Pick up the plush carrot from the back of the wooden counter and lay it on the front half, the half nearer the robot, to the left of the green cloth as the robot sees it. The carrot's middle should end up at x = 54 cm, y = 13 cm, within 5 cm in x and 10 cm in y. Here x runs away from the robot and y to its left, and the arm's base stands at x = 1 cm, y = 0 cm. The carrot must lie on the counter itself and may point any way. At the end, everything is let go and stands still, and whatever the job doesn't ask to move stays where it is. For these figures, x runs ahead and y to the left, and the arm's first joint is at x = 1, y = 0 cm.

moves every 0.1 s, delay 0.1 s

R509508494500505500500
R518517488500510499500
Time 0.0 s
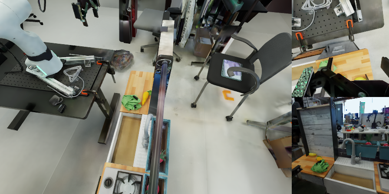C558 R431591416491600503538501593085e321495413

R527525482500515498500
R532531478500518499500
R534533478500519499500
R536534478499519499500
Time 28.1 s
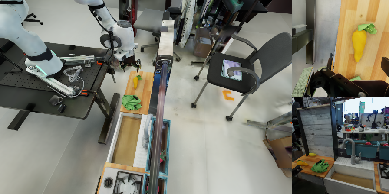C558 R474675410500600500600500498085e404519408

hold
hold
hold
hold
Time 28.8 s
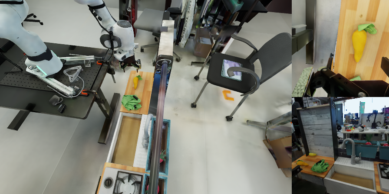C558 R474675410500600500600500498085e404519408

done
